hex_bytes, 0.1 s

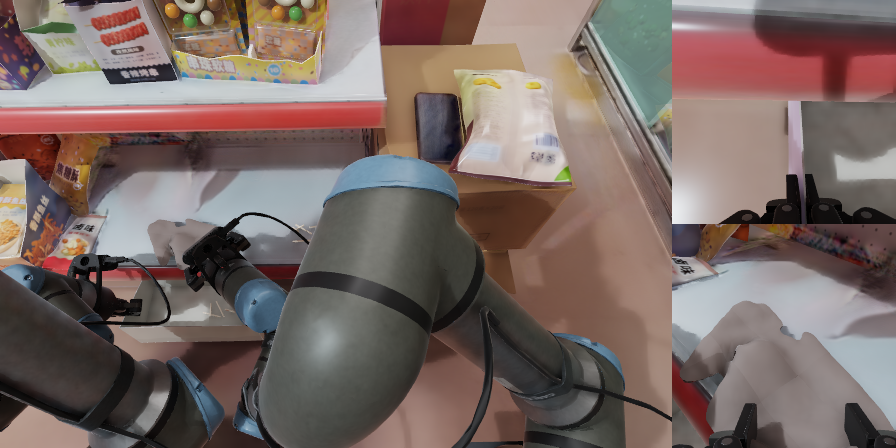R -288 745 380, -57 53 63, 71 -7 70, 60. L -470 858 278, 10 97 21, 99 -11 3, 5. Camera 945, -1 86 51, 100 1 0

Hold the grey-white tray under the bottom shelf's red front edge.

81283B82880080080052F800800800800800800F3B
